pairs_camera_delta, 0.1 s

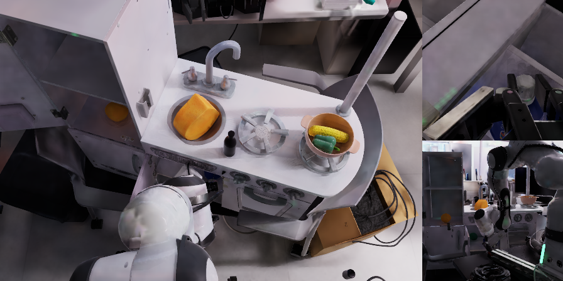R 2 147 1207, 49 -4 87, -85 22 48, 25. Camera 904, 0 -45 -89

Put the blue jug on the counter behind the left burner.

position x=-5 y=+1 z=-15 rotation rx=-0.2 ry=-0.1 rz=+0.5 grip=-24
